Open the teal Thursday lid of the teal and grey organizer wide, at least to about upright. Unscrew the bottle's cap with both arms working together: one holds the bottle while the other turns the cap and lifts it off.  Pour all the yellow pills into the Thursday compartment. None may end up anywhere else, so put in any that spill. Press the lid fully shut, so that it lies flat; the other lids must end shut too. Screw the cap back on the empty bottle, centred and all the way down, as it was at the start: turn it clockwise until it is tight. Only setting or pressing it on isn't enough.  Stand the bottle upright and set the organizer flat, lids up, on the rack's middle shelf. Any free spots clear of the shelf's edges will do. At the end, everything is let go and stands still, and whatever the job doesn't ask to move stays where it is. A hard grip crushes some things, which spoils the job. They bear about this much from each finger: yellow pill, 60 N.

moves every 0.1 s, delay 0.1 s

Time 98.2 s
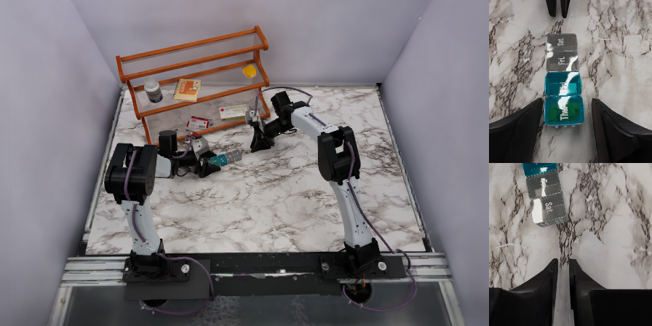C561 R511737396416553485489511599015 L483738383592524531533494406056

R494457515509499509500 L500499506503499501500
R494460514508499509500 L500499506503499501500
R496467508506499508500 L500499505
R496474503504499506500 L500499503
R496480500503499504500 L501498502
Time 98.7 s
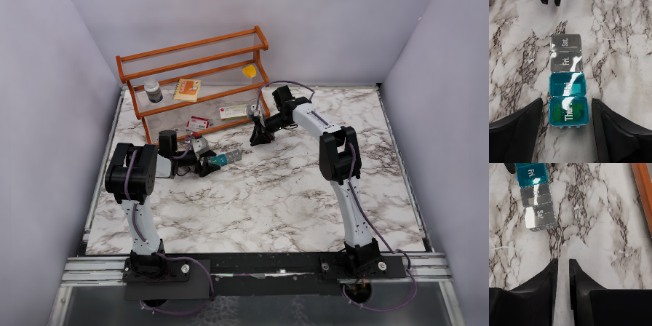C561 R511731400414550488489505599015 L483738384592524532534497406056

R496484499503499503500 L501498502
R497491500 L501498502
R498498499 L500498502
R499504500 L500498501
R499506500
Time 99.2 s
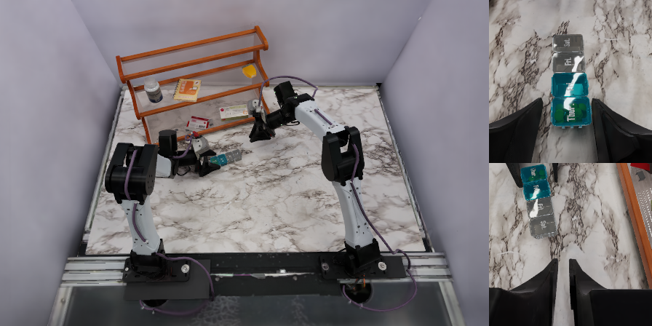C561 R510725400412547488488502599015 L483737385591524533534498406056

R500506500
R500506500
R501506500
R501506499
R501506499
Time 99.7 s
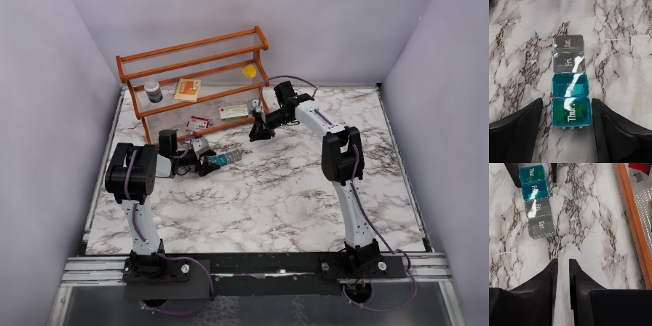C561 R510725401412546489488501599015 L483737385591524533534498406056

R501506499
R502506499
R504505498499501499540 L500499500500500500469
R507505498499502499540 L500499500500500500469
R513502498499503499535 L500499500500500500478
R518493500501505500508 L500499500500500500486
R527484501503507500505 L500499500500500500486
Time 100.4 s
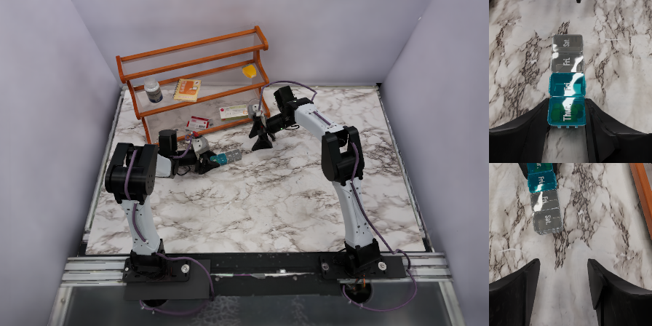C561 R511730398413547487488505599058 L483737385591524533534498406039

R533479501504508501500 L500499500500500500486
R531478501505508501500 L498495499
R527483501504508501500 L497492499
R519488500503506500500 L495484498
R513491500502505500500 L493476497
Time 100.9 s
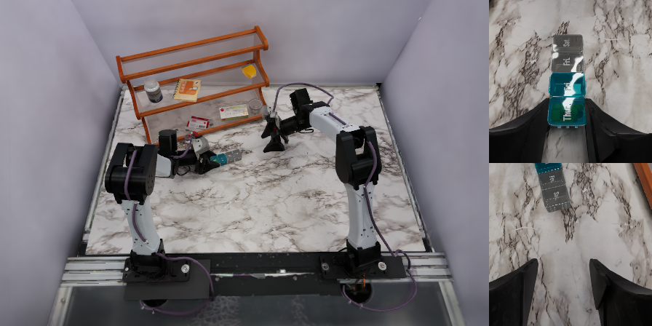C561 R522726395412547495496504600060 L483737385591525532534497406039

R507492503502504500500 L494468503502499501490
R505492504502503500500 L496464509504497503490
R503492505 L503463522507493508490
R503492505 L508465533508488512490
R503492504 L516459546512482515490
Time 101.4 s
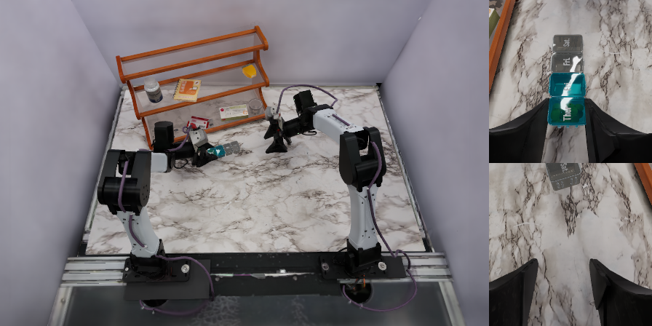C561 R524726395412547497498502600060 L482726389589526537537504407039

R503492503 L521453553515477516490
R503493503 L520443554517471513490
R503495502 L517434553519468510490
R502499502 L510433545517468506490
R501502501 L505433537516469502490
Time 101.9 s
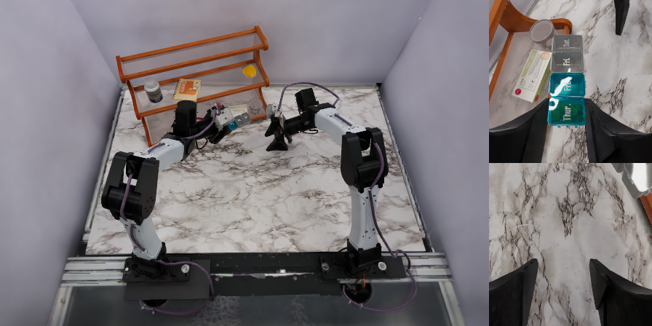C561 R524724396411546499499501600060 L494708406574530560552531420039

R501503500 L498446526512474500490
R500503500 L495456518509479498490
R500502500 L491470512506485498490
R500502499 L492477508504490497490
L493481505504493497490
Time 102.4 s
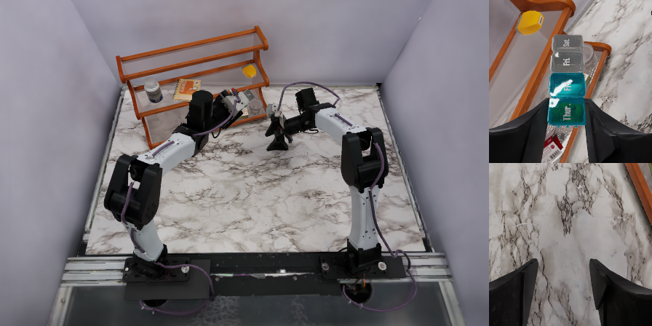C561 R525724396412547499500501600060 L498696413559525577566542437039

L495481504504495496490
L496480503504496496490
L497480503504497496490
L498481502504497496490
L499483502504498497490
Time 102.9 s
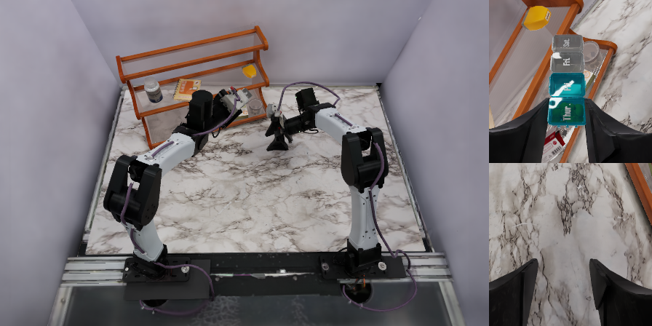C561 R525724396412547499500501600060 L496694414556524580568541440039

L500488502503499498490
L501493503
L501497502
hold
hold
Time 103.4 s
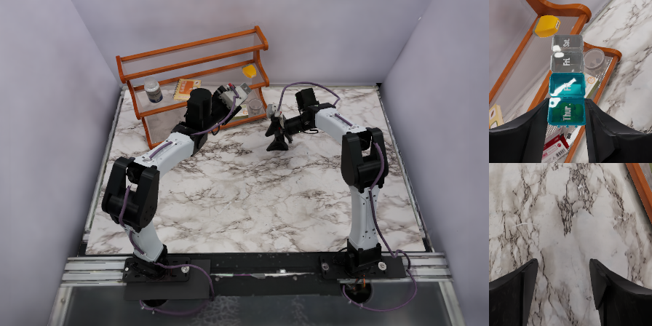C561 R525724396412547499500501600060 L496690414555520581570541442039

L501502500
L501503500
L500503500
L500503500
L500503500
L500503500
L500503500
L500502500
L498502504
L495503507
L493503516
L490505523
L487510532
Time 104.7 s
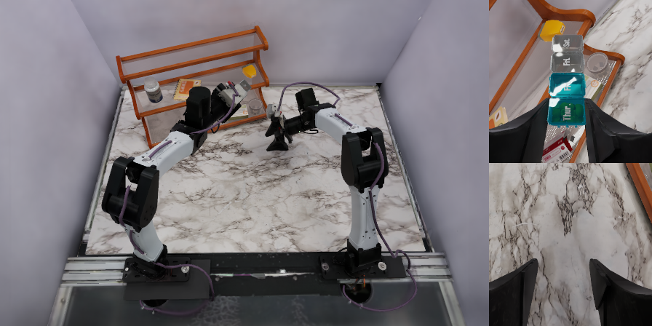C561 R525724396412547499500501600060 L495688417554518582571542444039

L486515536497502502490
L486517537496503503490
L486518536496504503490
L487520532495504503490
L489522527494504503490
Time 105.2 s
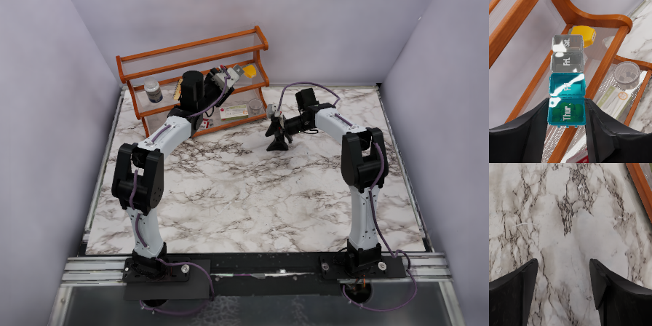C561 R525724396412547499500501600060 L490686432553515583572543446039

L493523517494504503490
L494523513493504503490
L495523511494503503490
L495521510494503503490
L494523509494502502490
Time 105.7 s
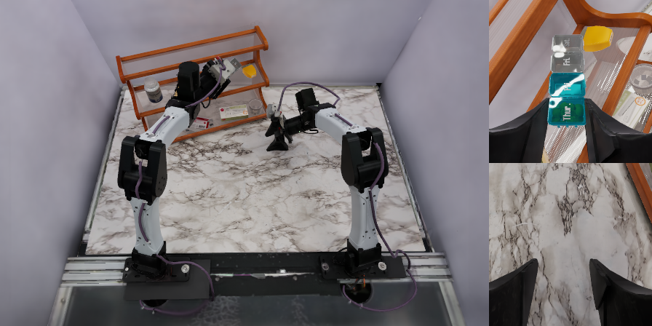C561 R525724396412547499500501600060 L487687440554516583571543445039

L494525508494502502490
L495524507494502502490
L496525506494502502490
L496525506494502502490
L496525504495502502490
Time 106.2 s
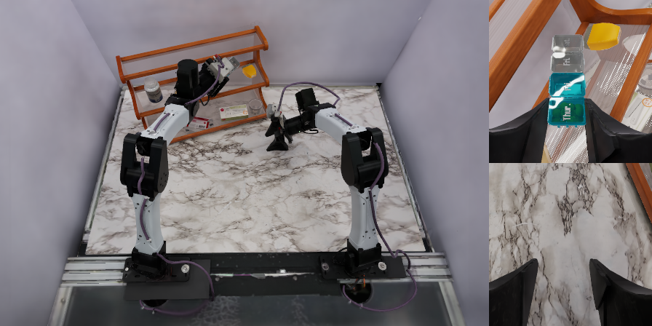C561 R525724396412547499500501600060 L486689443554516582571543444039

L496525503495502502490
L496524502495502502490
L497522501495502502490
L497521501496502502490
L497519501496502502490
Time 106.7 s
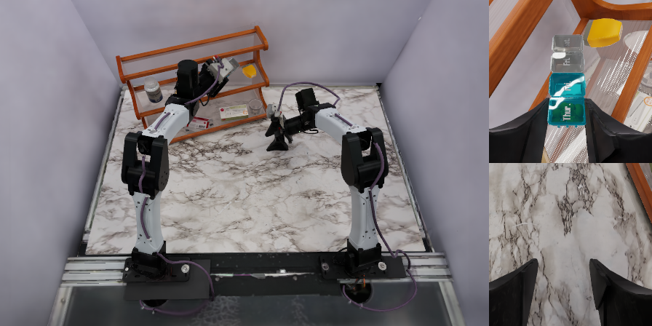C561 R525724396412547499500501600060 L485691444555517582571543444039

L497518501496502502490
L497519501496502502490
L497519501496501502490
L497517500496501502490
L499512499497501501490
L500506498
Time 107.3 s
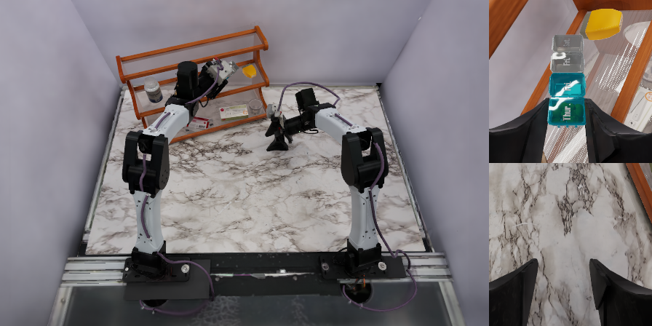C561 R525724396412547499500501600060 L485694445555520581570543442039

L501502499
hold
hold
hold
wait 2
L500500500499500500516
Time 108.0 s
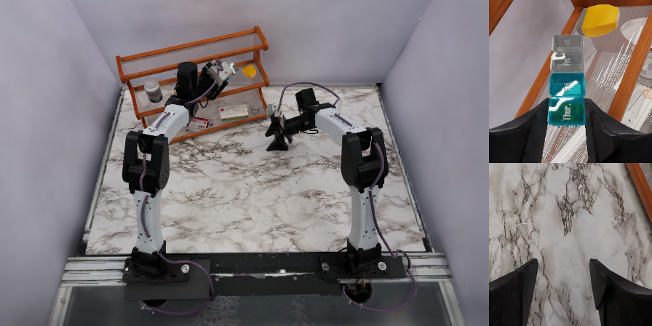C561 R525724396412547499500501600060 L485695444556521580569542441039

L500500499499500500516
L500500500500500500515
hold
L499499499
hold
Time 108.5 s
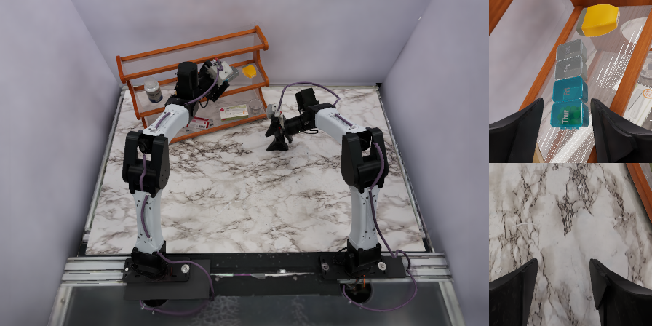C561 R525724396412547499500501600060 L485695444556521580569542441054

L498497495
L496495492
L495491485
L493488478
L496481469
L500475463
L505474458
L509476454
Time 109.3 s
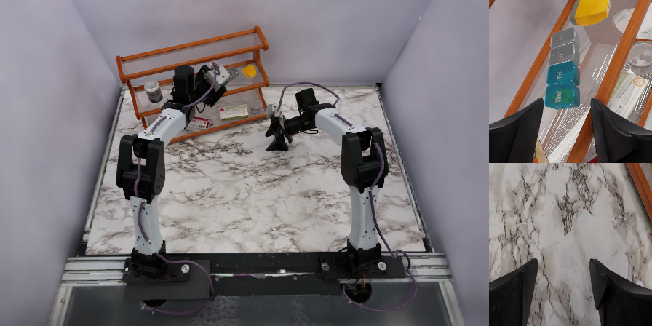C561 R525724396412547499500502600060 L482695437555523580569541440054

L511479454
L513481457503499499500
L511481464503498499500
L505484477503498499500
L503486481503497498500
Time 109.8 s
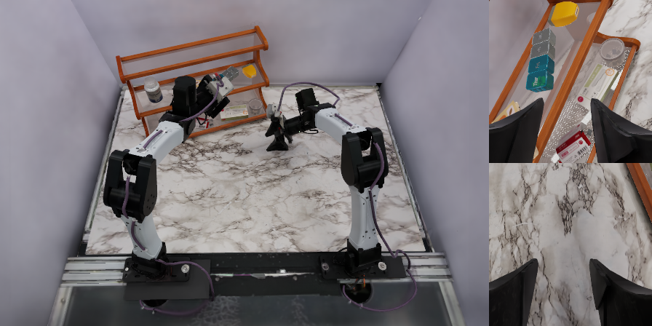C561 R525724396412547499500502600060 L486690422557524579567541439054

L502490481502497498500
L503493479502497498500
L504489480502498498500
L504486483503498498500
L503487487503498498500
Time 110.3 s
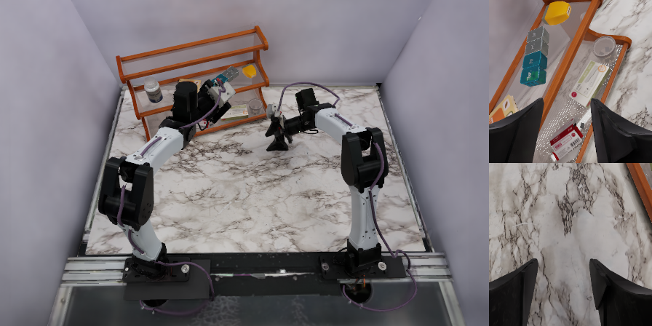C561 R525724396412547499500502600060 L487690417556524579567542439054

L502490487502498498500
L502492486502498498500
L502493485502498498500
L502491486502498498500
L502490490502498497500
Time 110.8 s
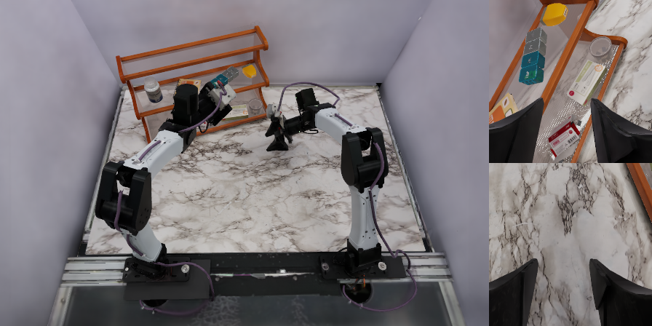C561 R525724396412547499500502600060 L488689413556524579567542439054

L501490493502498497500
L501492493502498498500
L501493493502498498500
L501493494502498498500
L501492495502498498500
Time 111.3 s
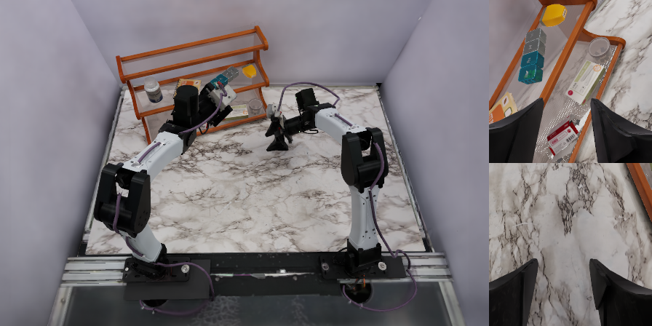C561 R525724396412547499500502600060 L488689412556524579568542440054

L500492498502499498500
L500496499
hold
L499503500
L500503500
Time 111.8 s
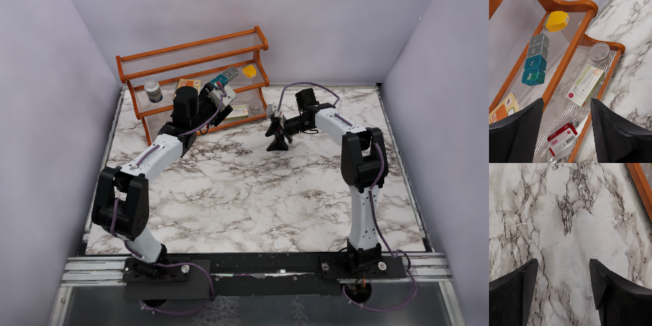C561 R525724396412547499500502600060 L489686411556521580569542441054

L500502500
hold
hold
hold
hold
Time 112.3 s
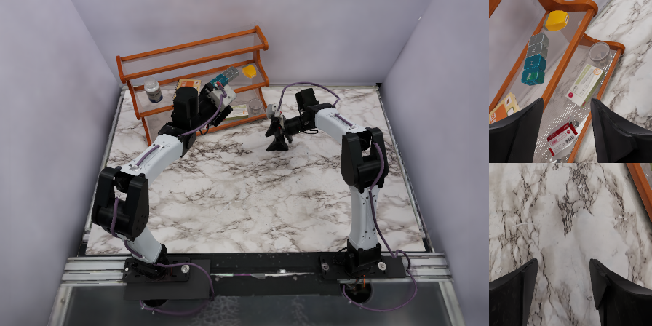C561 R525724396412547499500502600060 L489686411556521580569541441054

hold
hold
hold
hold
hold
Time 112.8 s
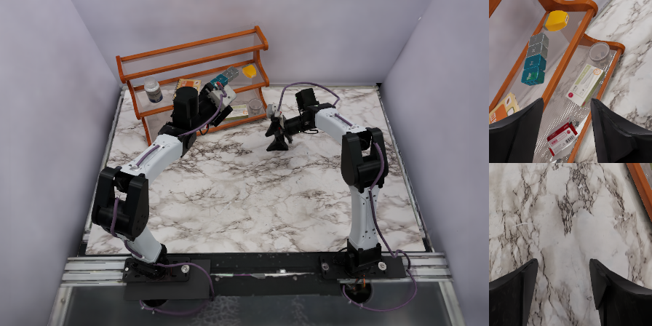C561 R525724396412547499500502600060 L489686411556521580569541441054

hold
hold
hold
hold
hold
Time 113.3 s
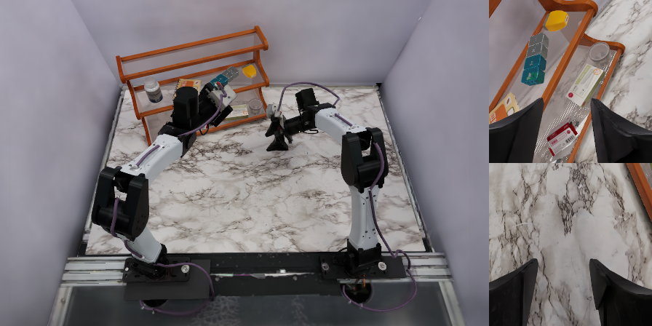C561 R525724396412547499500502600060 L489686411556521580569541441054

done
